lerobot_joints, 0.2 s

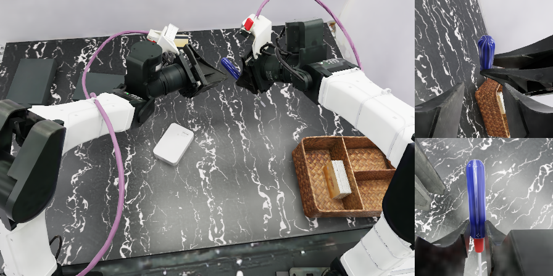R joints 16 104 79 -14 -28 -22, 458 -108 158, 54 64 -56, 77 -63 2, 18. L joints -28 116 73 30 26 -58, 447 -42 167, 57 -80 -19, -25 -39 89, 46. Camera 3 18 708, 46 -6 -89, -2 -100 6
{"right_j1.pos": 15.7, "right_j2.pos": 104.0, "right_j3.pos": 78.9, "right_j4.pos": -13.6, "right_j5.pos": -28.5, "right_j6.pos": -21.6, "right_grip.pos": 20, "left_j1.pos": -28.1, "left_j2.pos": 115.6, "left_j3.pos": 72.8, "left_j4.pos": 30.3, "left_j5.pos": 26.3, "left_j6.pos": -58.3, "left_grip.pos": 51}

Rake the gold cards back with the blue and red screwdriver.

{"right_j1.pos": 15.7, "right_j2.pos": 104.0, "right_j3.pos": 78.9, "right_j4.pos": -13.6, "right_j5.pos": -28.5, "right_j6.pos": -21.6, "right_grip.pos": 0, "left_j1.pos": -28.2, "left_j2.pos": 120.8, "left_j3.pos": 81.4, "left_j4.pos": 26.4, "left_j5.pos": 27.3, "left_j6.pos": -58.3, "left_grip.pos": 51}
